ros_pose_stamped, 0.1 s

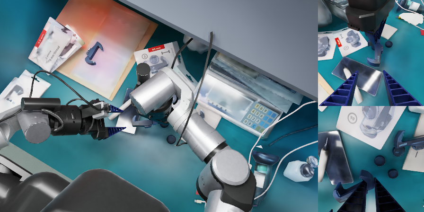R 347 63 74, 0 1 -100, 16 -99 -1, 17. L 291 156 97, 53 -65 -55, -77 -64 0, 54. Camera 166 -53 1092, 22 12 -97, 50 -87 0
right_pose: {position: {x: 0.3470, y: 0.0629, z: 0.0737}, orientation: {x: -0.997, y: -0.079, z: -0.002, w: 0.004}}
right_gripper: {position: 0.0175}
left_pose: {position: {x: 0.2911, y: 0.1564, z: 0.0969}, orientation: {x: 0.796, y: -0.374, z: 0.430, w: 0.204}}
left_gripper: {position: 0.0536}

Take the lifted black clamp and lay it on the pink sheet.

right_pose: {position: {x: 0.3475, y: 0.0621, z: 0.0734}, orientation: {x: -0.997, y: -0.078, z: -0.002, w: 0.003}}
right_gripper: {position: 0.0000}
left_pose: {position: {x: 0.2891, y: 0.1518, z: 0.0979}, orientation: {x: 0.791, y: -0.384, z: 0.428, w: 0.209}}
left_gripper: {position: 0.0548}
